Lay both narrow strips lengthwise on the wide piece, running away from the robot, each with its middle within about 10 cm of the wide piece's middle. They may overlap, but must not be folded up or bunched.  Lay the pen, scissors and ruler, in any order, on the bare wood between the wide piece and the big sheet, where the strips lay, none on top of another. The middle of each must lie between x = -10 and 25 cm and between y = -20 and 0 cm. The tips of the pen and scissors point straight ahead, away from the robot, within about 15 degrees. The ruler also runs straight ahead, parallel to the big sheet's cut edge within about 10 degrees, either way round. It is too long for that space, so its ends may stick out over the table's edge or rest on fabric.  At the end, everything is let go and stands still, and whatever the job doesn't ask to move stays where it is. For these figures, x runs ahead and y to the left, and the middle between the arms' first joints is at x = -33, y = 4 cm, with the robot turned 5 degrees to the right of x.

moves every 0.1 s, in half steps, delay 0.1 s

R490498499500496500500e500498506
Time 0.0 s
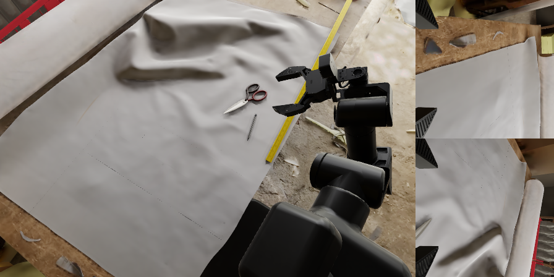C568 R548689364419556515518499598108e620704299 L420729217448559562575497566108e527711146

R463496493500488500500e500494527
R426494484500476500500e498486550
R396498468500464497500e497476572
R379504449500456492500e493464591
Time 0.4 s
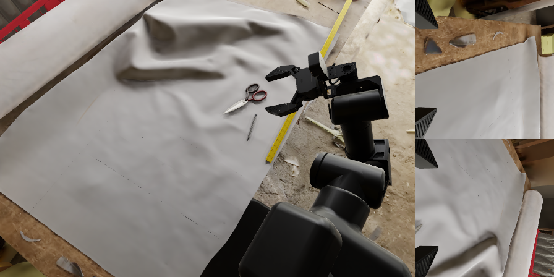C568 R534688361418557503503499600108e620701307 L420729217448559562575497566108e527711146

R376518428496452486500e491450602
R387536411496452480500e487438607
R412558401494454471500e484428604
R444578398495456461500e478416602
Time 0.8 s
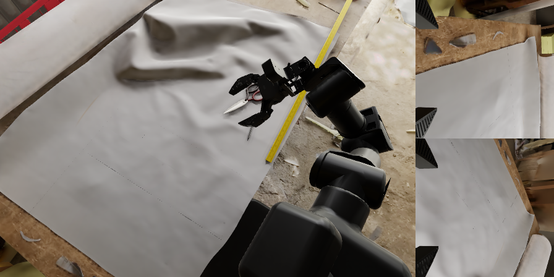C568 R511695344430567475470504595108e617689327 L420729217448559562575497566108e527711146

R480592406498462455500e476408592
R516598420499468453500e478408575
R544598440500476452500e480410560
R560588460502484453500e480416549
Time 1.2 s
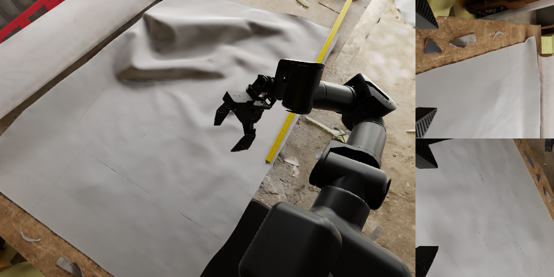C568 R512714327462584461452518586108e613672343 L420729217448559562575497566108e527711146

R567570477504490460500e483428536
R558550490504494469500e490446523
R538530497502498480500e494466513
R516512503501500493500e499486504
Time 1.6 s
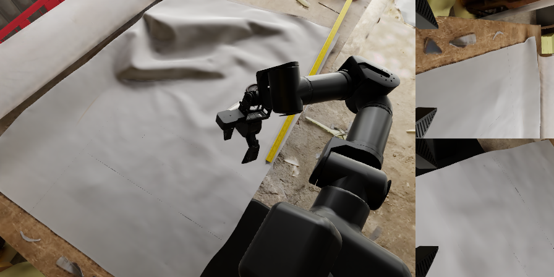C568 R523725323483591461453527584108e610661349 L420729217448559562575497566108e527711146

R503502503
hold
hold
hold
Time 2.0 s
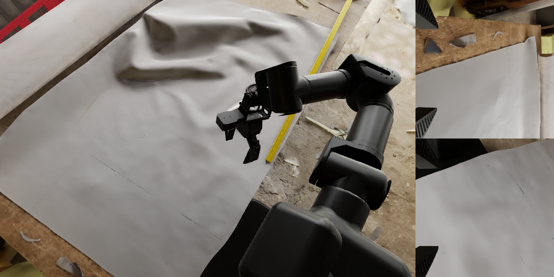C568 R524725324483591462453527584108e610660349 L420729217448559562575497566108e527711146

R501502499e500502500
R497506492e499506499
R492514482497502503500e496514499
R486516474494502503500e496520496
R483522463492500503500e490526496
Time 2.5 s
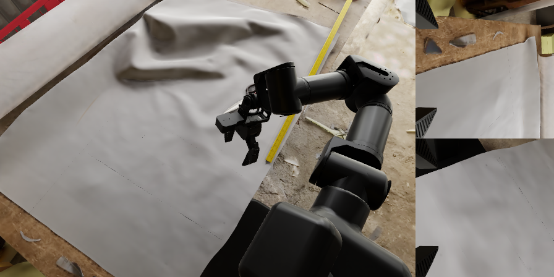C568 R522728321482590461454528584108e609662349 L420729217448559562575497566108e527711146

R475524456492500506500e486532498
R470526443492502506500e483538495
R468526431489500506500e473540497
R466524424489498506500e467542497
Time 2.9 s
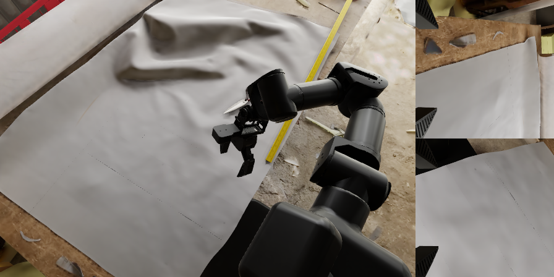C568 R517733310478587456453531583108e605669348 L420729217448559562575497566108e527711146

R466522415490496505500e460542496
R464518405490494505500e450542498
R467516400492492506500e445540499
R472512397493490505500e439536499
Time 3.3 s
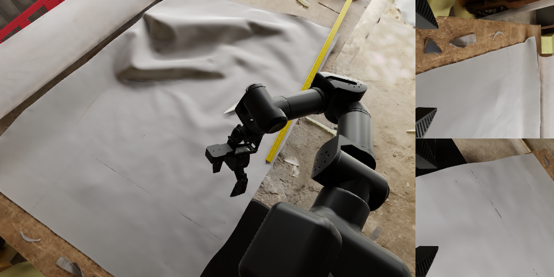C568 R510738292476583450450533580108e596677348 L420729217448559562575497566108e527711146

R482510395496486502500e431532499
R489508399500484500500e422526500
R500508405503482500500e419518500
R510508415508480500500e419510500
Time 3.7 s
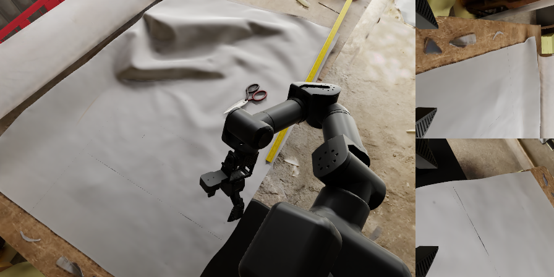C568 R508740272481583448442534574108e582682347 L420729217448559562575497566108e527711146

R520512427513480498500e415502499
R527514441515478498500e416494497
R533520460520478496500e419486497
R537522477522478496500e422480497
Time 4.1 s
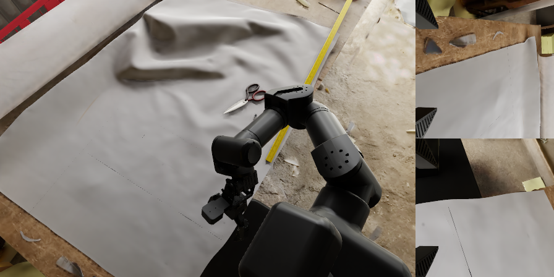C568 R514743260490589456433527569108e566682347 L420729217448559562575497566108e527711146

R538524497527478497500e426474495
R539524514530478497500e430470496
R535522527530480497500e436466496
R532520537530482497500e443466494
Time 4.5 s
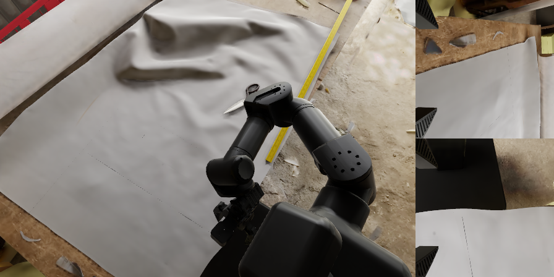C568 R522748262497596473424515563108e552677346 L420729217448559562575497566108e527711146

R525518544530484497500e452466494
R521514546528486499500e457468494
R516510544524488500500e466470496
R513506539518490500500e476476497
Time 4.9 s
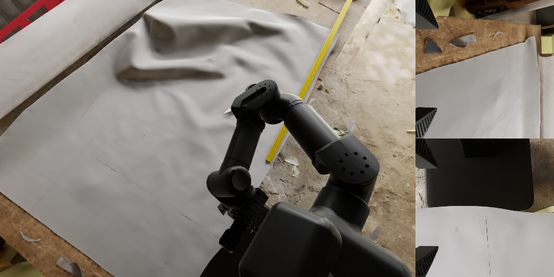C568 R527751271500600493418504557108e544671345 L420729217448559562575497566108e527711146

R507504531516494501500e481482497
R504502517508496500500e487490496
R500500506e494496497
hold
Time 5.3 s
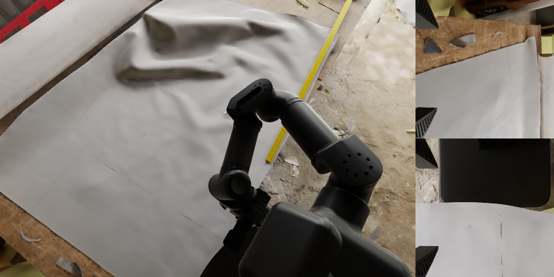C568 R528751275500600499416501554108e541668344 L420729217448559562575497566108e527711146

hold
hold
hold
R500500500501500501460
R503502497501500501460
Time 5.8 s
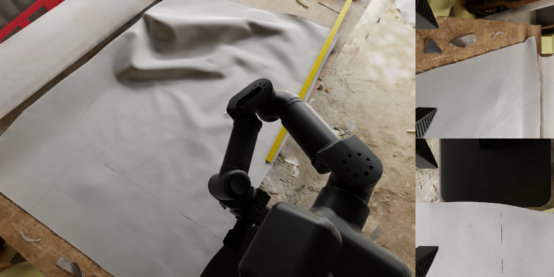C568 R527751275499600500416500554104e541668344 L420729217448559562575497566108e527711146

R507502495500500500460
R507502495500500500460
R507504495500500500471e492488500
R507502495500500500481e492486500
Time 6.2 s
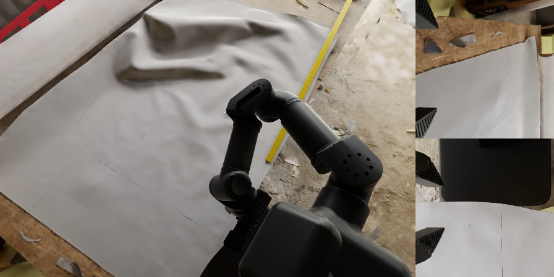C568 R529752274500600500416500555053e540668344 L420729217448559562575497566108e527711146

R500502503501498501491
R501504501
R503506500
R501506499
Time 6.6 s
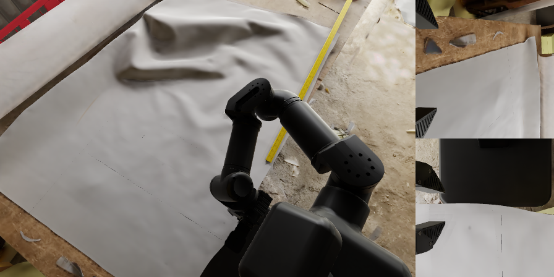C568 R528752274499600500416499554045e540667344 L420729217448559562575497566108e527711146

R501506499
R503508500
R503506500e496490502
R503504500e494488500
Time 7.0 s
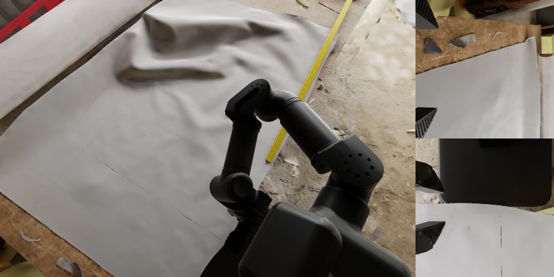C568 R529754274500600500416500554045e540667344 L420729217448559562575497566108e527711146

R499504501
R500506500
R501506499
R503506500
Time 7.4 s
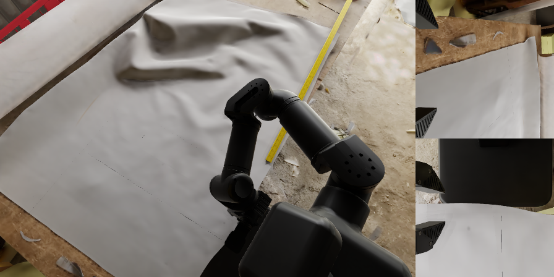C568 R528754274499600500416499554045e539667344 L420729217448559562575497566108e527711146

R503506500
R503506500
R503506500
R503506500e496492502
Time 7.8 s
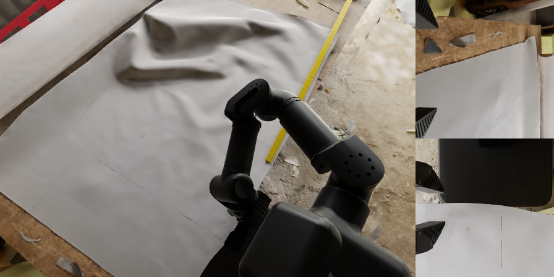C568 R528755274499600500416499554045e539667344 L420729217448559562575497566108e527711146

R503506500e494490500
R499504501
R501506499
R501506499
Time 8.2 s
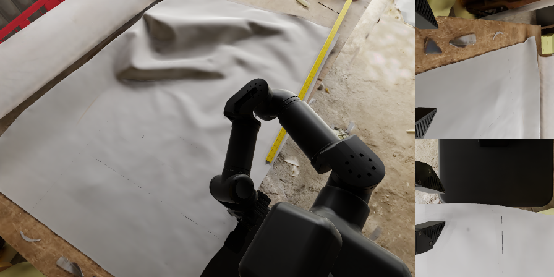C568 R528756274499600500416499554045e539666344 L420729217448559562575497566108e527711146

R503504500
R503504500
R503506500
R503508500
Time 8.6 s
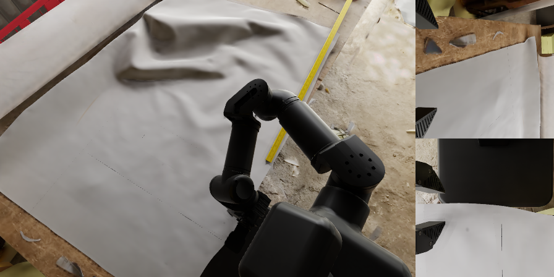C568 R528756274499600500416499554045e539666344 L420729217448559562575497566108e527711146

R503508500
R503508500
R503506500
R503504500
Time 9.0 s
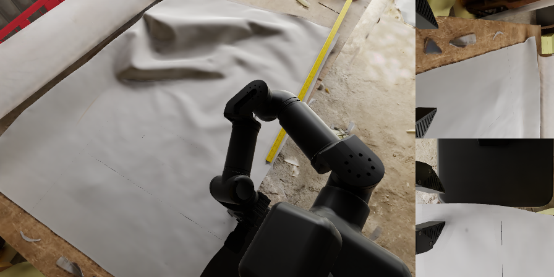C568 R528758274499600500416499554045e539667344 L420729217448559562575497566108e527711146

R503506500
R501506501
R503506500e497494500
R503506500
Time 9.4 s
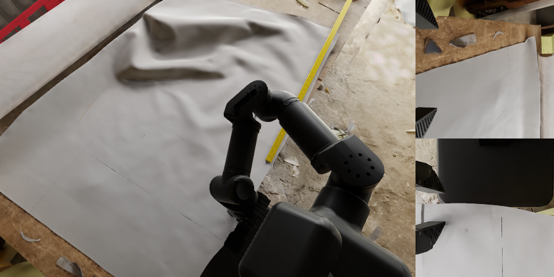C568 R528758274499600500416499554045e539667343 L420729217448559562575497566108e527711146

R500500500
hold
hold
hold
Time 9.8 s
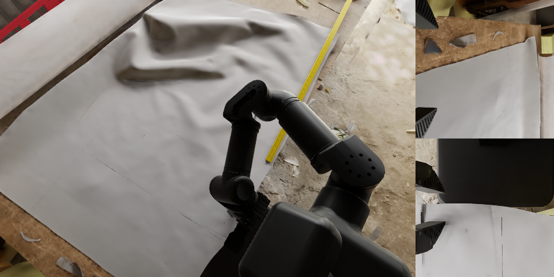C568 R528758274499600500416499554045e538667343 L420729217448559562575497566108e527711146

hold
R501500501500502500485
R503496500499502499485
R506498500499500499460
R508498497500500497465
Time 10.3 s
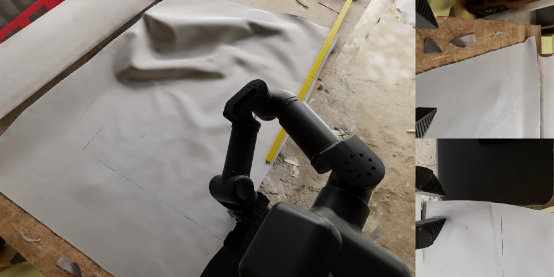C568 R527758275498600500416498555025e538666344 L420729217448559562575497566108e527711146

R511500497498500496476
R500502500500500500492
R499500501500500500491
R499500501500500500491
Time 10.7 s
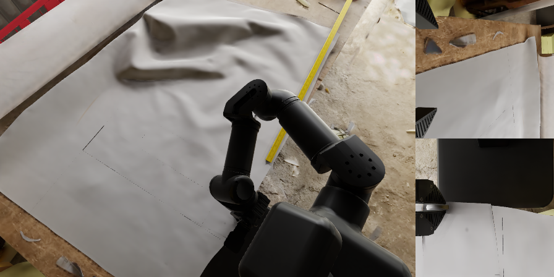C568 R529758274500600500416500554009e539666344 L420729217448559562575497566108e527711146

R501488501494500503491
R501476501490500508491
R503460500485500511491
R504452498481500512491
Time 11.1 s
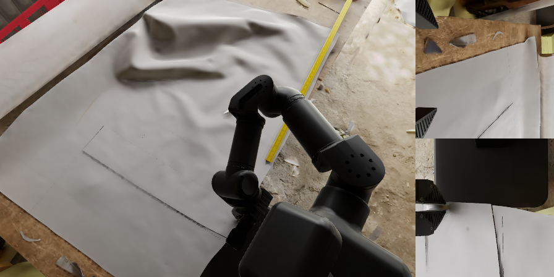C568 R529754274496600493416500554009e544665347 L420729217448559562575497566108e527711146

R501468499488500508491
R500488500
hold
hold
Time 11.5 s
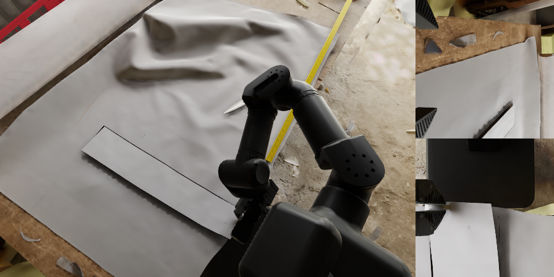C568 R529750274493599488416500554009e551663351 L420729217448559562575497566108e527711146

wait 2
R494498489
R488498478
R483500474499498501491
R483500474
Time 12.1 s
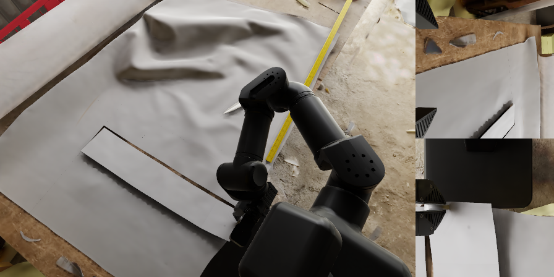C568 R528750271492599488416500554009e547664349 L420729217448559562575497566108e527711146

R483500474
R483502474500498500491
R486502482
R488500481
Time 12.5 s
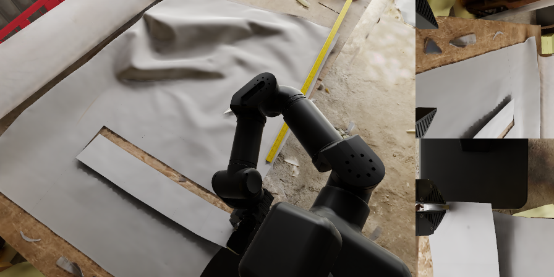C568 R525750266492599487415500553009e541665346 L420729217448559562575497566108e527711146

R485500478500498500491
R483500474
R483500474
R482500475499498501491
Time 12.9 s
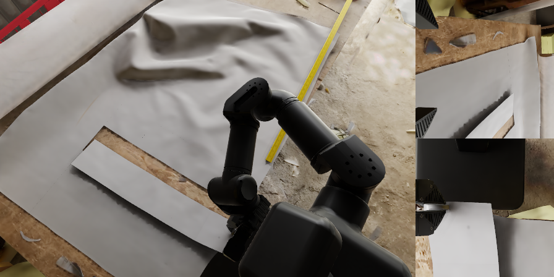C568 R522750261492599487415500552009e536665342 L420729217448559562575497566108e527711146

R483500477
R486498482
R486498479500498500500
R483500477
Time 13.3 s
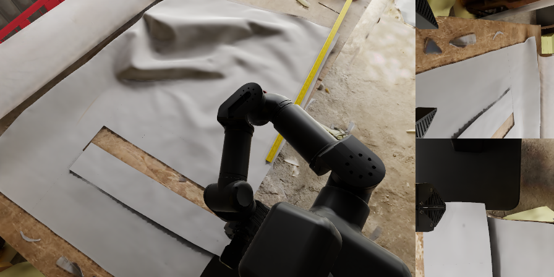C568 R520750257493599486414500551000e532666339 L420729217448559562575497566108e527711146

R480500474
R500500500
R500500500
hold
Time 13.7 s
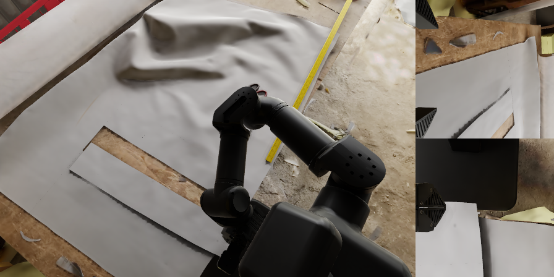C568 R518750255492599486414500550000e529666337 L420729217448559562575497566108e527711146

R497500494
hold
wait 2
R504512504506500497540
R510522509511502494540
